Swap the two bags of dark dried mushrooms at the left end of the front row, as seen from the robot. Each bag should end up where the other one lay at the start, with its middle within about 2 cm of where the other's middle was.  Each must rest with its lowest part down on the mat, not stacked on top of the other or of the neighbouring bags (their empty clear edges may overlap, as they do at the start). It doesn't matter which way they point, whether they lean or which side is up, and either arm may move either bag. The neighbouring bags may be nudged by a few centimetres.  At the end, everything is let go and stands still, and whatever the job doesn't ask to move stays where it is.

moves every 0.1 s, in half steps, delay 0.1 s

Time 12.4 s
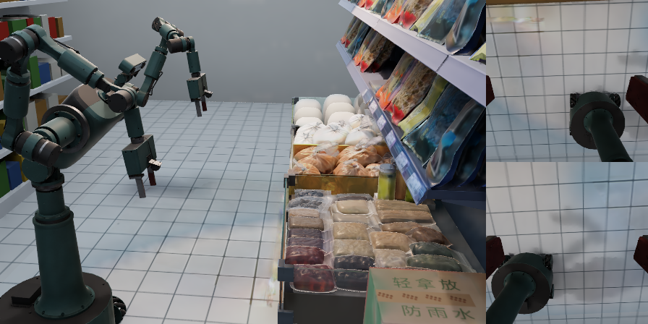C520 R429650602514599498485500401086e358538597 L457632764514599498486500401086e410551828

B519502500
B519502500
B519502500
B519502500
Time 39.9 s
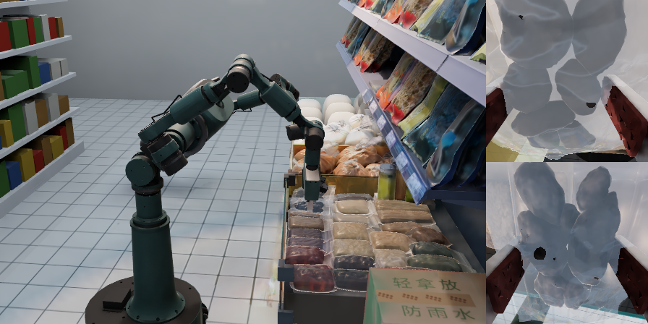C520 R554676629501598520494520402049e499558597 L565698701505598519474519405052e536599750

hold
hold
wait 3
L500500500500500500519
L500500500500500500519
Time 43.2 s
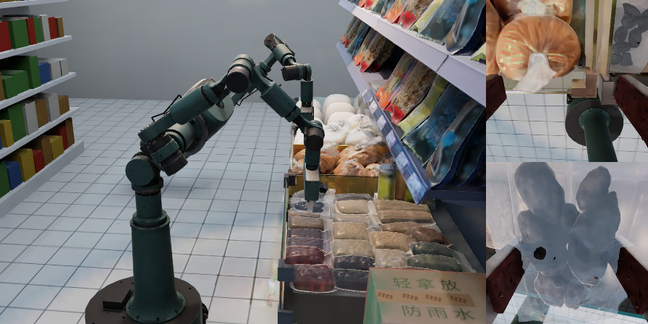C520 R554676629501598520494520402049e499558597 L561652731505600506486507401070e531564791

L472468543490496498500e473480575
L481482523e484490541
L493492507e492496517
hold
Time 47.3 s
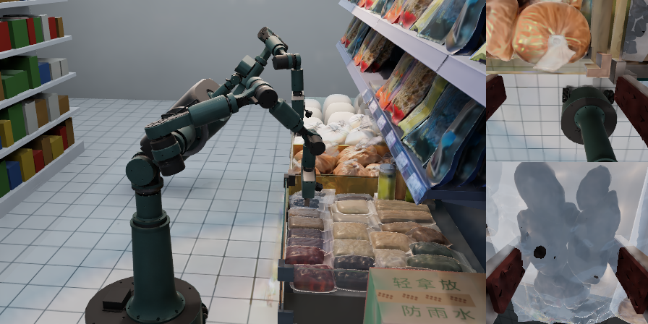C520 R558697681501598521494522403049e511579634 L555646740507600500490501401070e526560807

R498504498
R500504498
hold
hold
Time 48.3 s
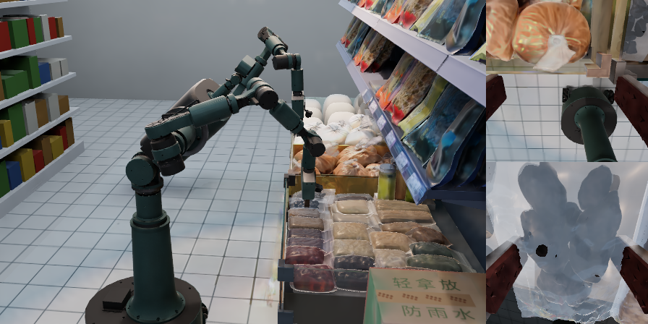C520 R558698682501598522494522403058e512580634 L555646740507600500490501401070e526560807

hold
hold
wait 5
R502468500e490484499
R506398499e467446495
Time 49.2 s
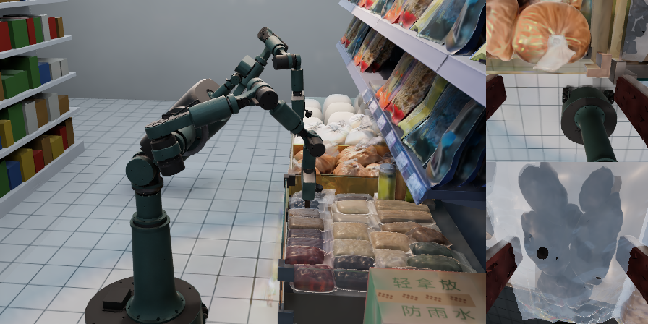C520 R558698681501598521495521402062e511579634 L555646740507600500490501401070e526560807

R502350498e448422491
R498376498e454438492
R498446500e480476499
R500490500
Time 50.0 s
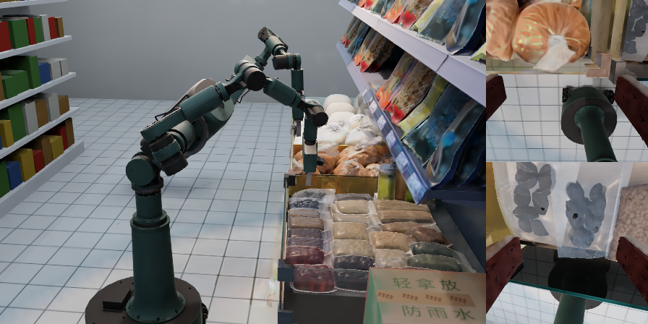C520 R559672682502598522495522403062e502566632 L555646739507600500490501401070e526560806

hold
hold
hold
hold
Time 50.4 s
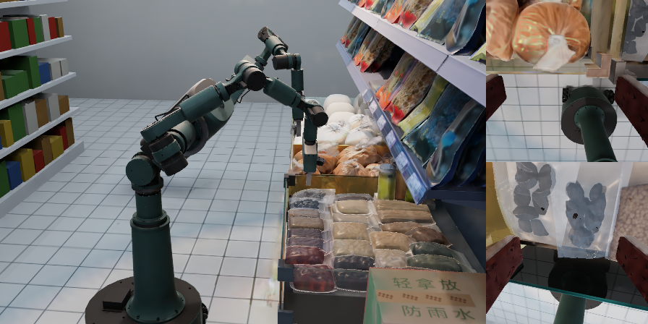C520 R559672682502598522495522403062e502566632 L555646739507600500490501401070e526560806

hold
hold
hold
hold
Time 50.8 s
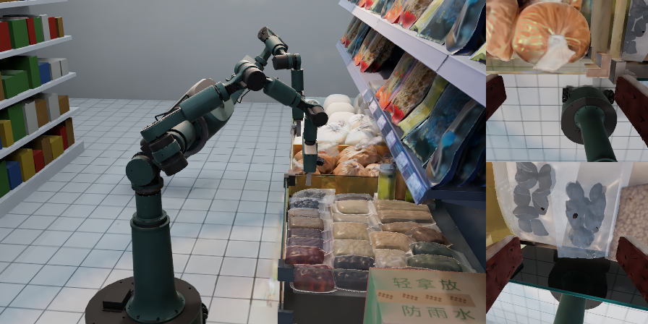C520 R559672682502598522495522403062e502566632 L555646739507600500490501401070e526560806

done
